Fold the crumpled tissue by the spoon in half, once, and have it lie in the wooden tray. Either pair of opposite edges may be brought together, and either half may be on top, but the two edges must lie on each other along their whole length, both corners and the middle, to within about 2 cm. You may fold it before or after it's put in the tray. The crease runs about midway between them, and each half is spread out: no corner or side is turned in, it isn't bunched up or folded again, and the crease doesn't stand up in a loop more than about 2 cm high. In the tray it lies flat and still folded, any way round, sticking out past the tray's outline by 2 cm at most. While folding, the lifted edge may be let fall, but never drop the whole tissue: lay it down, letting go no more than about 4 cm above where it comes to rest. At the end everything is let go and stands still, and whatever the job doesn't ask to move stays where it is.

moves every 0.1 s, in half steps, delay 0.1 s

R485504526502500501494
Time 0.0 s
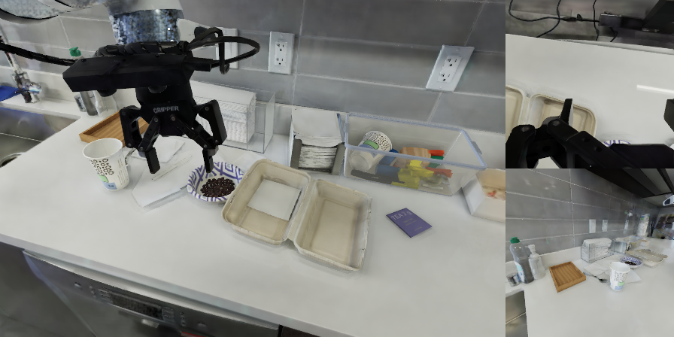C538 R473570339512597477402515514089e404472257

R469508552503500502494
R455512576505502503495
R450514594508504503494
R449512601508504503494
R451512602508504503494
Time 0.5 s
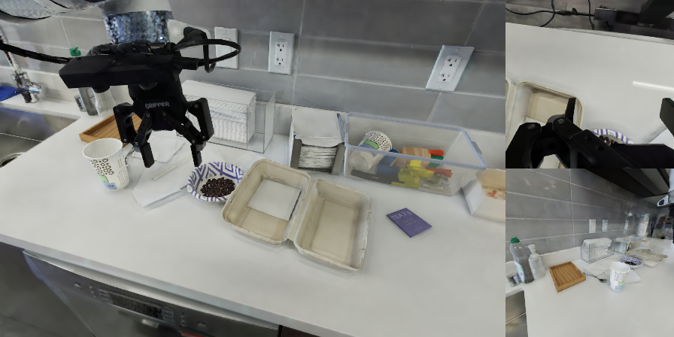C538 R467572347511597479402514513079e405472260

R451512602508506503495
R451512602507506505494
R451512602507506505500
R450512604508506506494
R450514604508506506494
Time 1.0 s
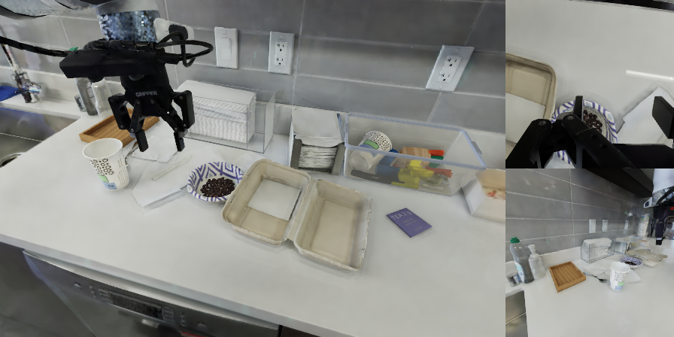C538 R458574363510598482402512514070e408471269

R450514604508506506500
R450514604507506505495
R450514604507506505495
R448512603507506505500
R447514604508506506494
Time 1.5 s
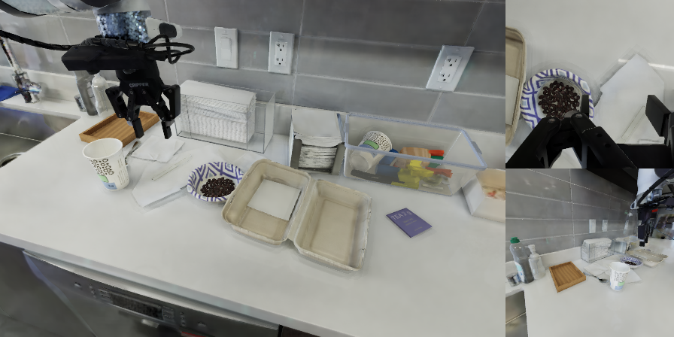C538 R449577379508599486402510515059e410471280

R447514604508506506494
R448514603508506506495
R448514603507506505494
R447514604507506505494
R446514606508506506494
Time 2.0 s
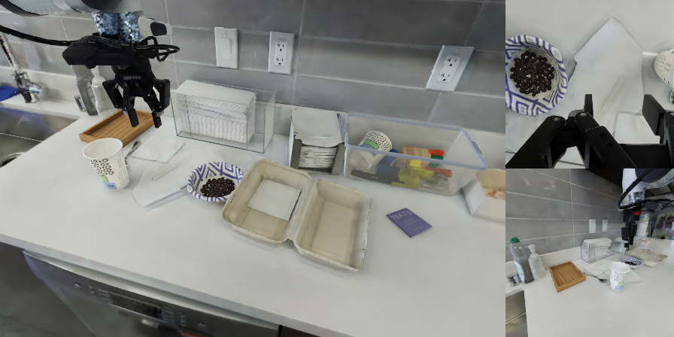C538 R440580395506599490402507517050e412473291

R446514606508506506495
R446514606508506506495
R445514603508506506500
R444514605508506506494
R444514605508506506494
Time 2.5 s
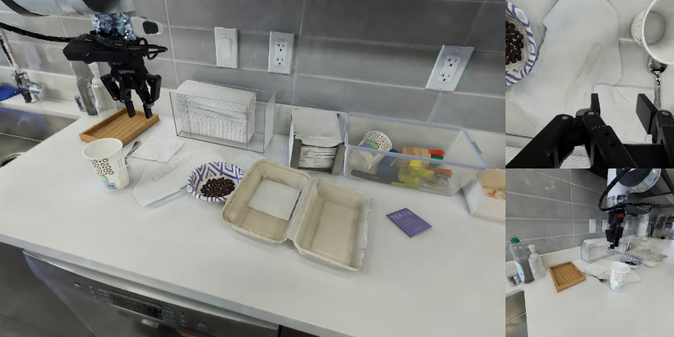C538 R431582411504600494402505518041e413476302

R448514600507506505500
R460510579505506506500
R465508571504504505495
R471506563504504505495
R472504558504504505500
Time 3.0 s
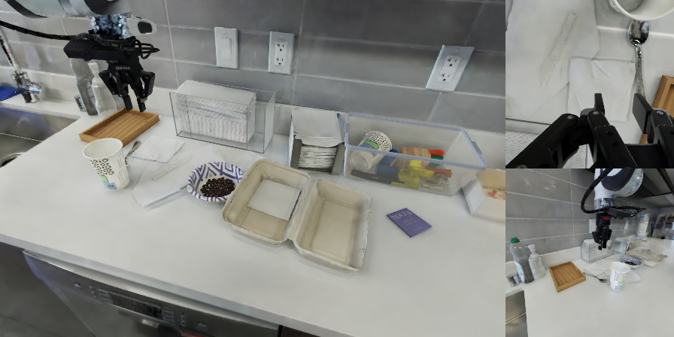C538 R423585424503600497402503518033e413480312

R472504551504506505500
R473504542504506505500
R477502537502506504500
R479502534502504504500
R480500532502504504500
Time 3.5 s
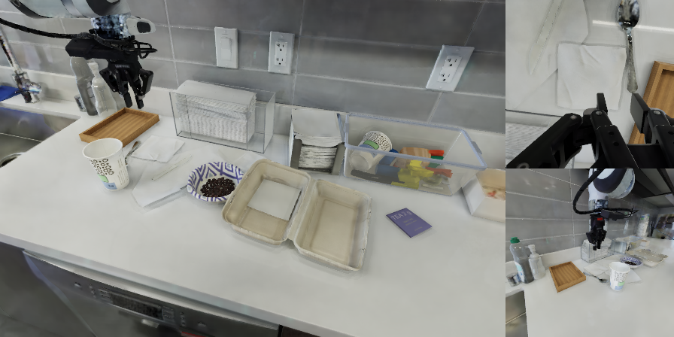C538 R420586430502600499402502519031e413483316

R481502531
R481502528502504504500
R484500523
R486500517
R489498512
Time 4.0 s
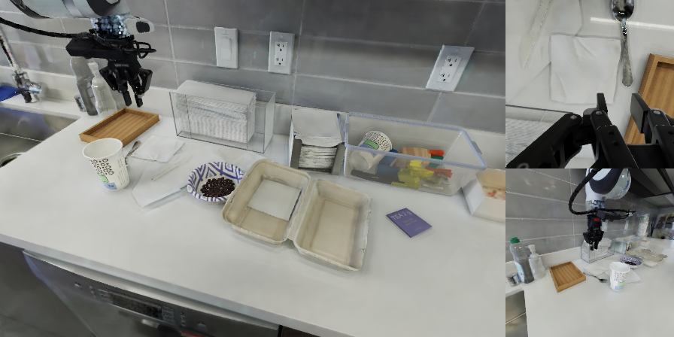C538 R418586433501600499402501519031e413485319

R490498510
R490498510
R490498510
R492498509
R494500505
hold
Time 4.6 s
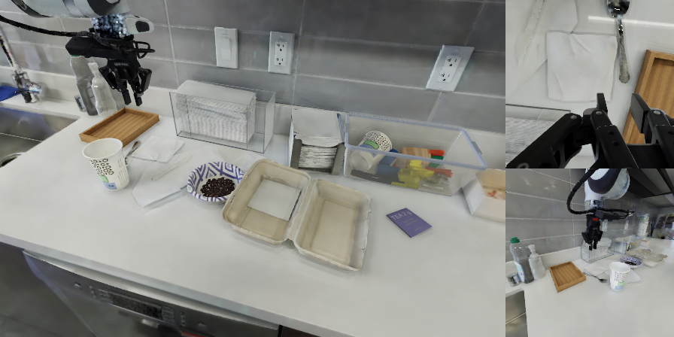C538 R417586435500600500402500520031e413485319

hold
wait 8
R498526506
R497556515500502500500
R495574521500504500500
R496590531501506498492
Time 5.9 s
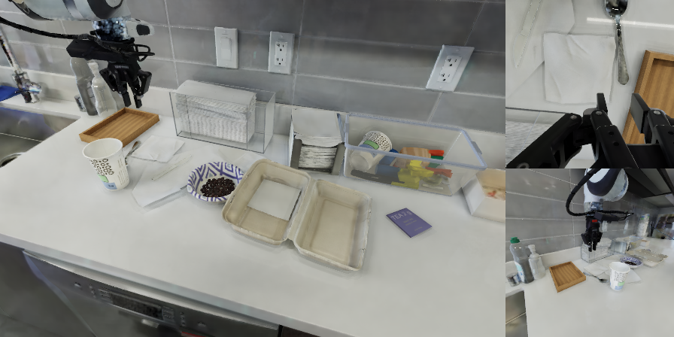C538 R417589435500600499402500521031e413487321

R495598538503506499492
R497590539504504498494
R502592536505502496500
R504586529505502496500
R507578525505500496500
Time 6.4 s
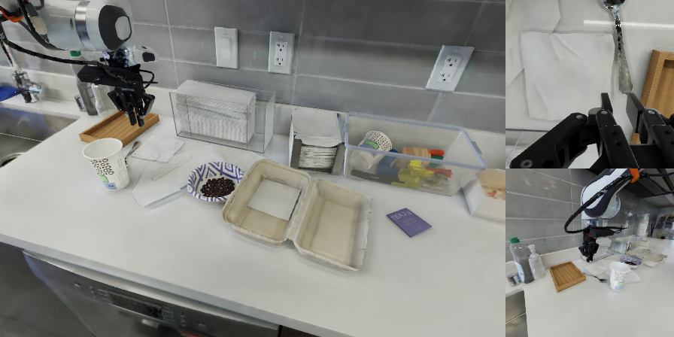C538 R415606438498600497403499524022e414493329

R511562520506500495500
R512550518506500495500
R513542516506498495500
R513536514505498493500
R513532514505498493500
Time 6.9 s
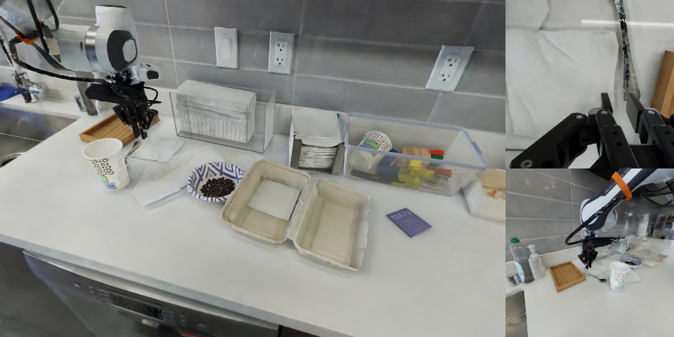C538 R414617439497600498403498525022e415498333

R513524514505498493500
R513520514506498492500
R514520512506498492500
R514522512506498492500
R514524512506498492500
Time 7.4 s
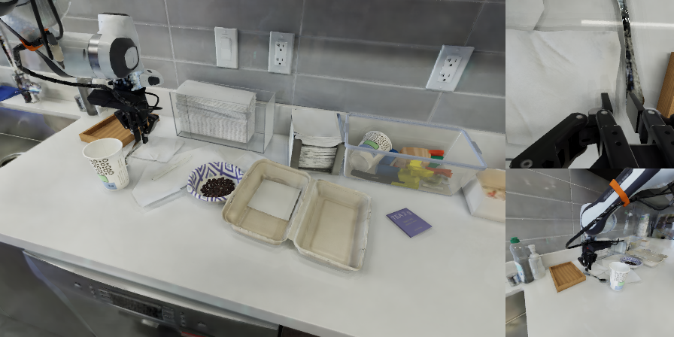C538 R414620440497600497403498525022e415499335

R515522510506498492500
R515516510506498492500
R515510510506498492500
R515506510506498492500
R515506510505498493500
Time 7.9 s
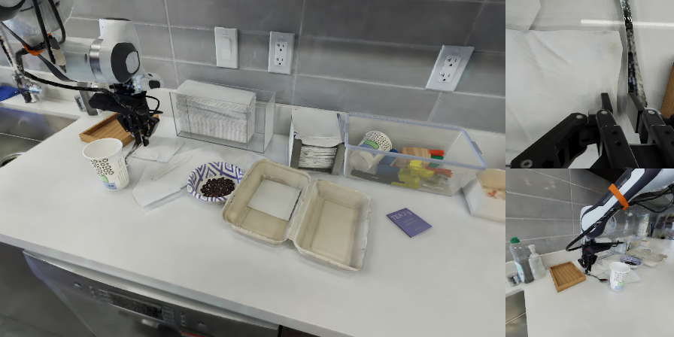C538 R414623440497600498403498525022e415500336

R513506506505498493500
R508504503
R504504501
hold
R501500496
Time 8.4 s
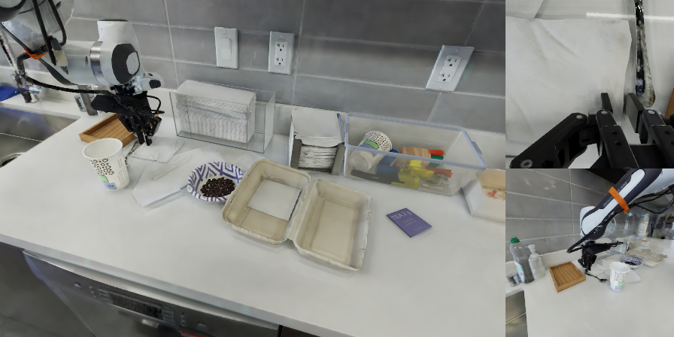C538 R416623441500600500403500524022e414501336

R501500496
R501500496
R501500496
R501500496
R501500496
R501500496
R501500496
R501500496499500502478
R501500496499500502478
R501500496499500502480
R499502494499500502490
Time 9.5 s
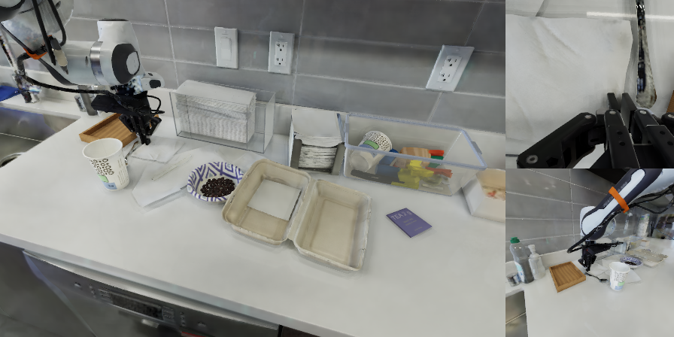C538 R416623442501600500403500524009e414501336

R498500496499500502492
R498500496499500502492
R498500496499500502492
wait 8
R494466501
R492432502
R482400505
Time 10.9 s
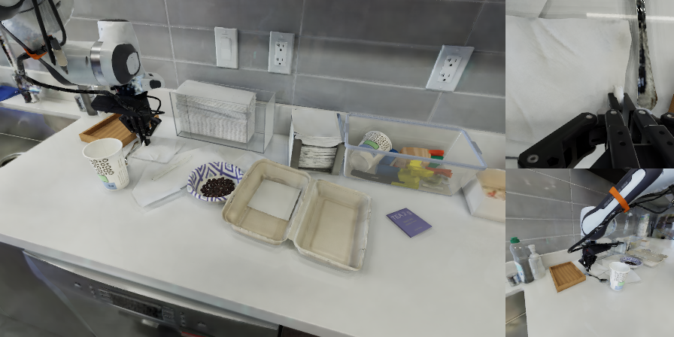C538 R416623441500600500403500524009e414500335

R474376509
R457376519
R445386530
R439418553500508500492
R438448576501516498492
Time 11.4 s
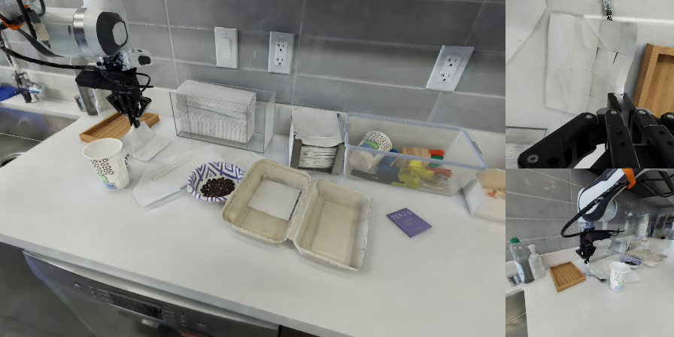C538 R410606441499600500403500523009e413495331

R455472569501516498492
R457494582501518498492
R458508592499520497492
R465508585499516497492
R449516581499512497492
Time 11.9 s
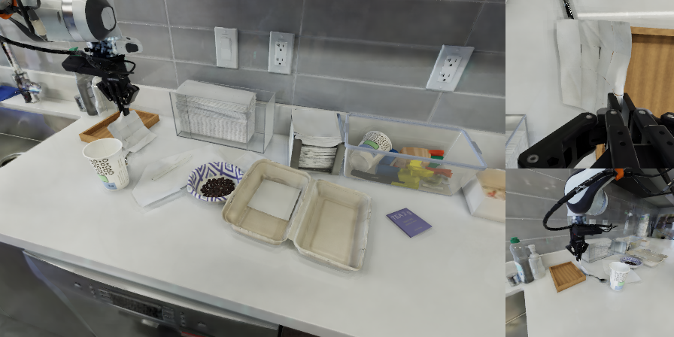C538 R401602450499600499405499531009e410499335

R437520573502508497492
R442516562502506497492
R441514557
R447510551
R453506547502502494492
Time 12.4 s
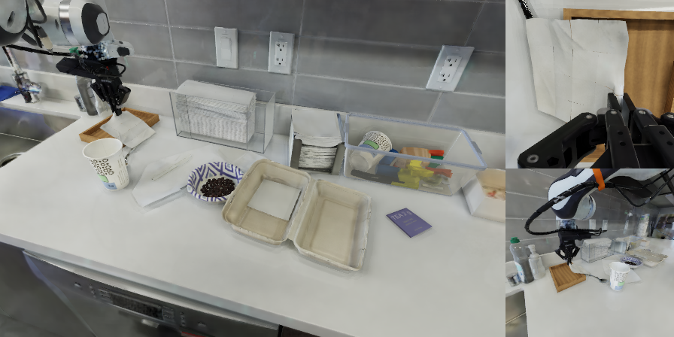C538 R391606457498600499406498534009e406509342

R467502540502502494492
R472502537502502494492
R479500534502504494492
R480500532502504494492
R481500531502504494492
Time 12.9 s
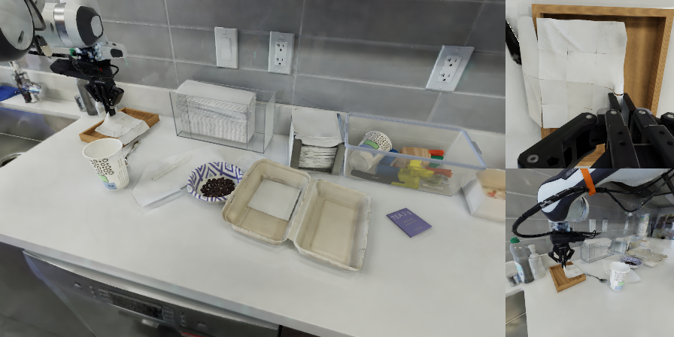C538 R385608460497600499406498534009e403514345

R480500530502502494492
R481500528502502494492
R481498528503502492492
R483498527503504492492
R490496525503504492492
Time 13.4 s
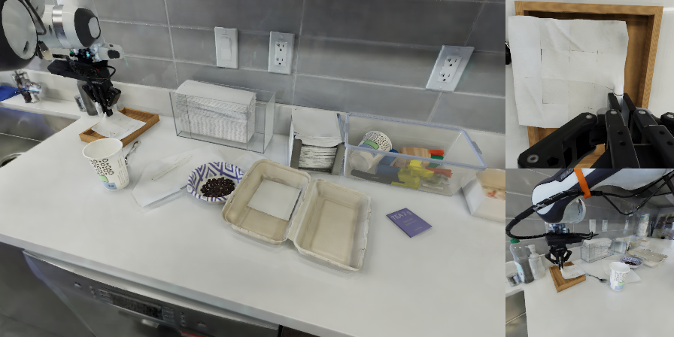C538 R381609462497600499406497534009e402517346

R495494521503502492492
R501492520503502492492
R502492518503502492492
R502492518503502492492
R502492518503502492492
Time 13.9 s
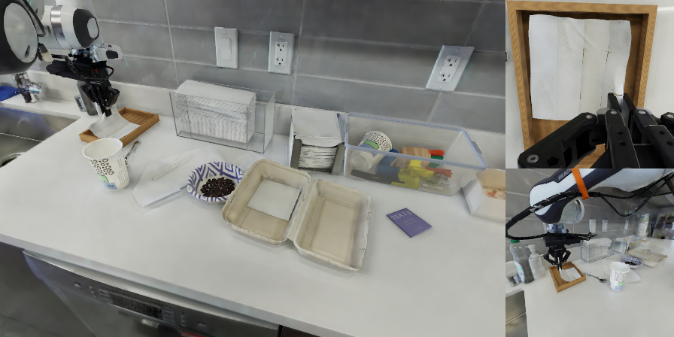C538 R380610463497600499406498535009e401519347

R500490517502502494492
R501490516
R503492509
R505496506
R504500501
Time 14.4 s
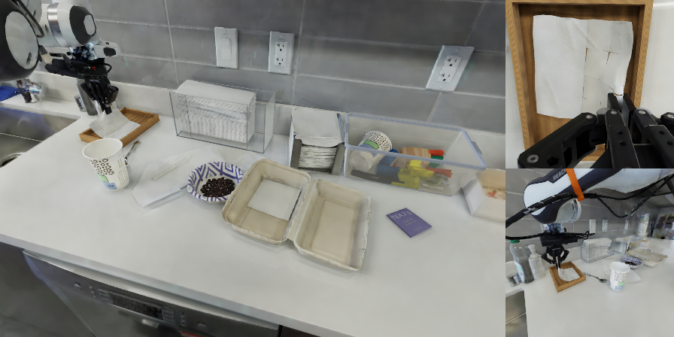C538 R380609465500600500406500535009e399522348

hold
hold
hold
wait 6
R522500489
R545500480
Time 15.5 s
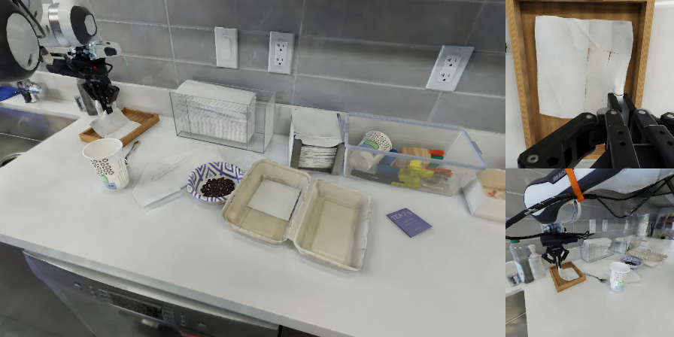C538 R380609465500600500407501536009e400522348

R564502471
R573500468
R554498474503496502492
R545502473504494501492
R534506475504494501492
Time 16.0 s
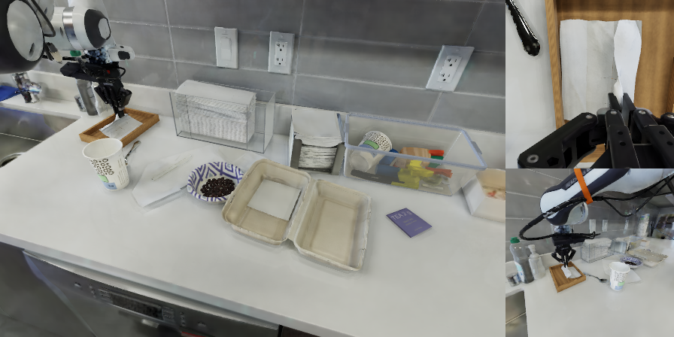C538 R391611462501600498407502538009e404518347

R532508476504494501492
R524504483503494502492
R525504485504494501492
R521504488506494502492
R518504491506494502492
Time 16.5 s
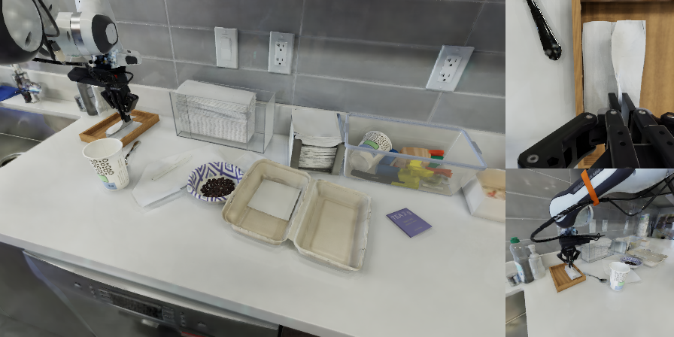C538 R397613459501600497407502537009e406514345

R517504490506494502492
R517504490504496501492
R517504493504496501492
R517502493504496501492
R513500495506494502492
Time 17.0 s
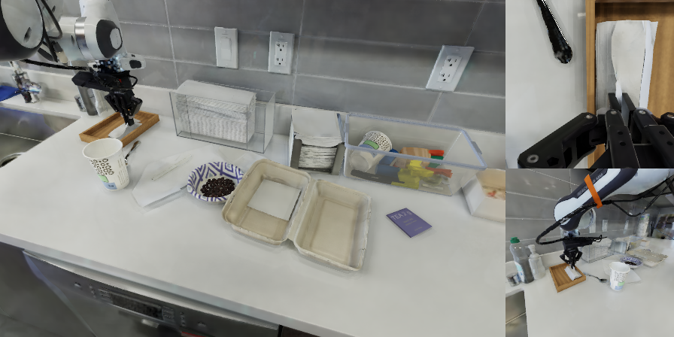C538 R399616458501600497407502537009e407513345

R509496497506494502492
R507494497506494502492
R503492499506496502492
R503490499506496502492
R502492501506496502492
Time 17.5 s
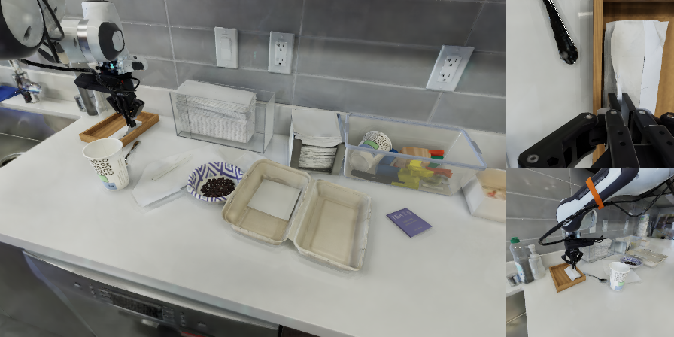C538 R401616457501600498407501537009e408512344

R501492498
R501494498
hold
hold
hold
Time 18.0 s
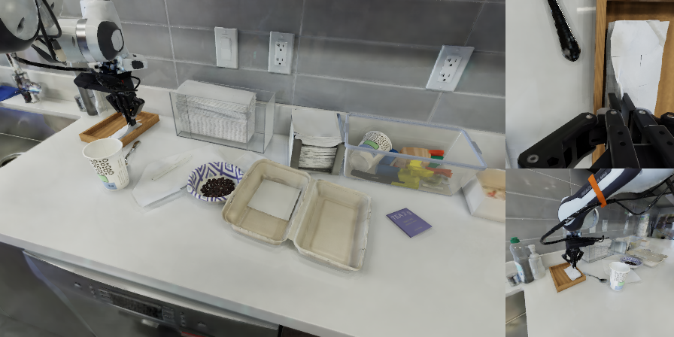C538 R401615457501600500406501535009e408510343

hold
R496502502
R498502503
hold
hold
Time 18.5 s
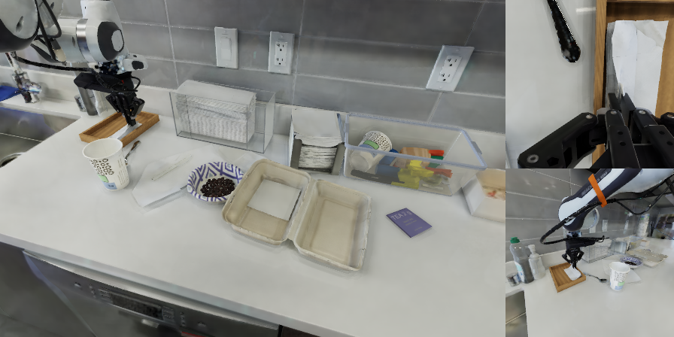C538 R401615457500600500406500535009e408510343

hold
hold
hold
hold
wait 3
R499502502498500499518
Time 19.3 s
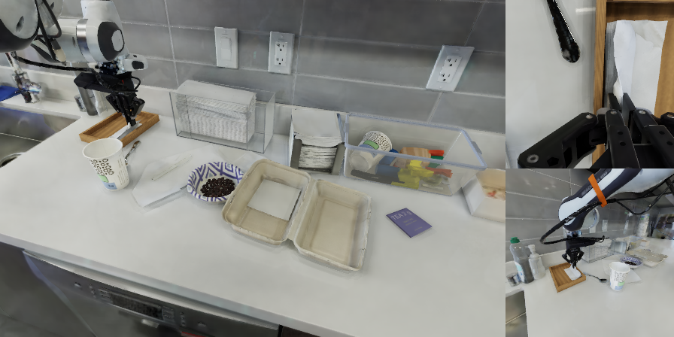C538 R401615457500600500406500535009e408510343

R499502502498500499518
R499502502500500500517
R499502502500500500508
R501500503
hold
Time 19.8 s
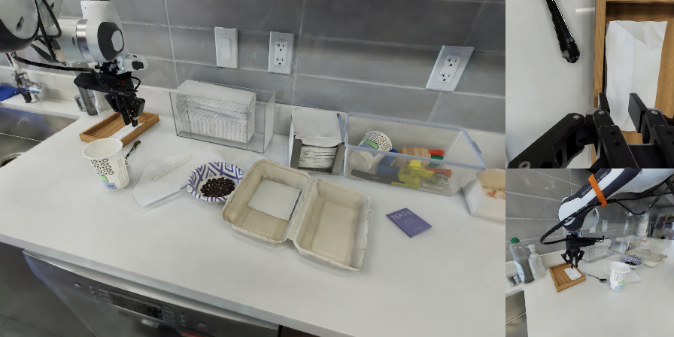C538 R401615457500600500406500535027e408510343

hold
hold
hold
hold
hold
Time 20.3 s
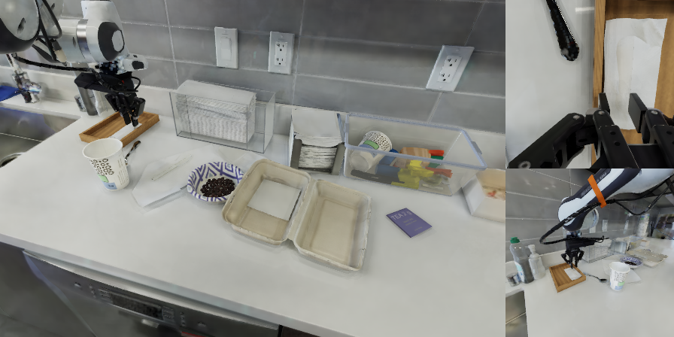C538 R401615457500600500406500535027e408511343

R499480497
R499460497
R497424498
R492392494
R487364491
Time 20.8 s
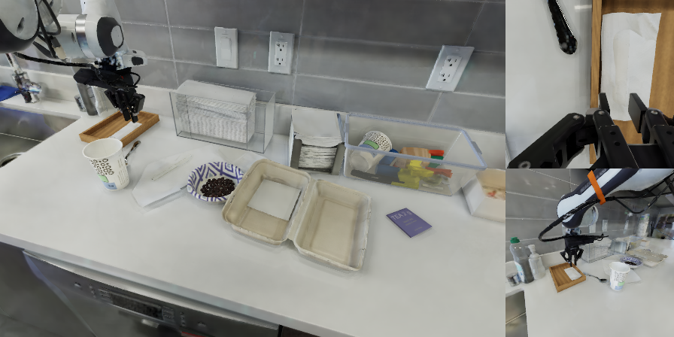C538 R401611459500600501406499535027e408510343

R482348490
R486388488
R493434485
R500476486
R503498485
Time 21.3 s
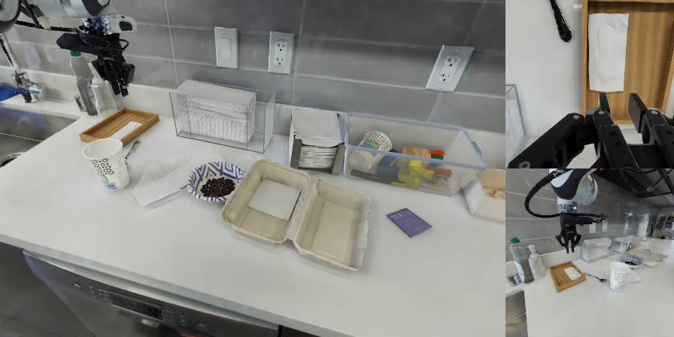C538 R398590460500600502406499535027e407505340

R505502486
R504502488
R505500489
R503500492
R505500493
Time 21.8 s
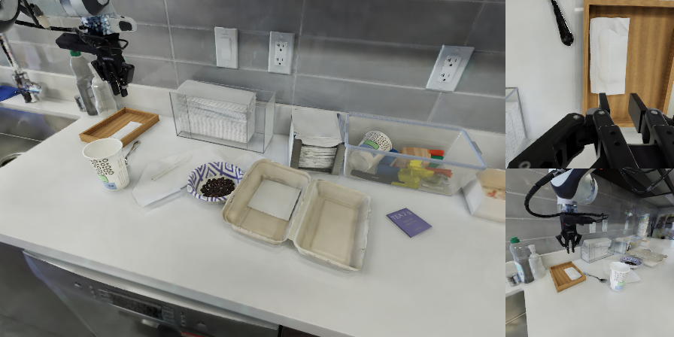C538 R398590459500600500406500535027e407505340

R503500495
R501498496
R499498497
R498496496
R498496496
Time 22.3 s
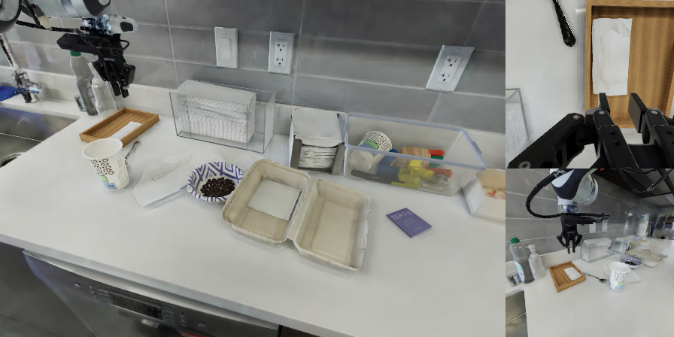C538 R399591458500600500406500535027e407505340

R498496496
R497496498
R498496499
hold
hold
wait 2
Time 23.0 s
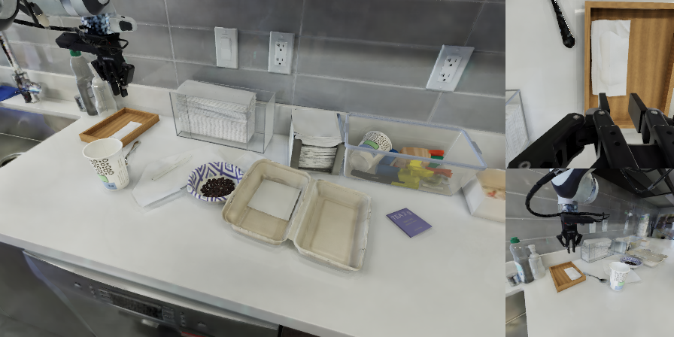C538 R399590458500600500406500535027e407504339

hold
hold
hold
hold
hold
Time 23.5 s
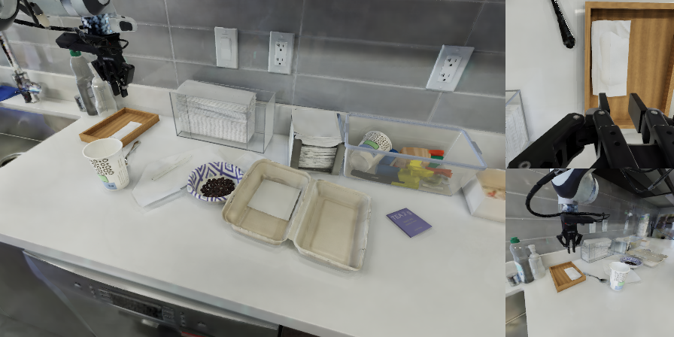C538 R399590458500600500406500535027e407504339

hold
hold
hold
hold
hold
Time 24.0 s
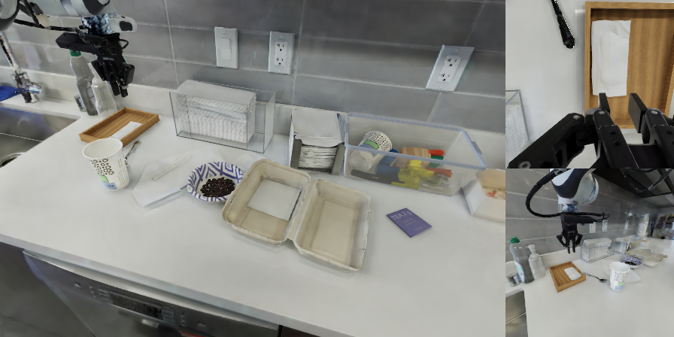C538 R399590458500600500406500535027e407504339

done
